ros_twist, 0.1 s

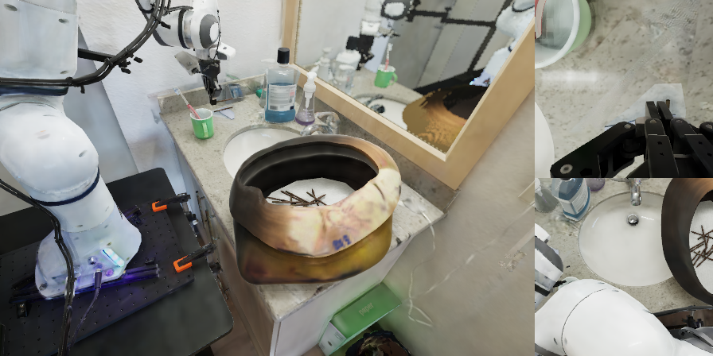R 456 403 69, -2 2 -100, -1 100 2, 5. Camera 128 -498 565, 40 60 -69, 85 -52 3

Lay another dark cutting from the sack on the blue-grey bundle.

twist: {linear: {x: -0.002, y: 0.014, z: -0.057}, angular: {x: 0.00, y: 0.01, z: -0.03}}
gripper: {position: 0.000}
